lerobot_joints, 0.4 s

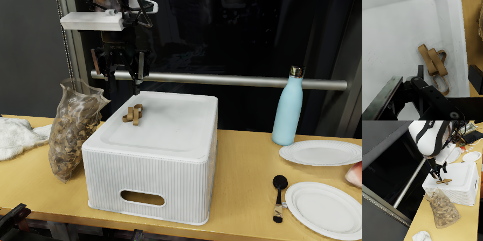R joints 4 18 -1 -114 -1 130 9, 598 27 238, -3 -2 -100, 8 100 -2, 63. Camera 88 -268 443, 86 25 -45, 29 -96 1
{"j1.pos": 4.3, "j2.pos": 17.6, "j3.pos": -1.3, "j4.pos": -113.7, "j5.pos": -1.4, "j6.pos": 130.4, "j7.pos": 9.0, "grip.pos": 72}

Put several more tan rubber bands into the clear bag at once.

{"j1.pos": 2.5, "j2.pos": 18.4, "j3.pos": -0.9, "j4.pos": -114.4, "j5.pos": -0.1, "j6.pos": 133.5, "j7.pos": 4.2, "grip.pos": 72}
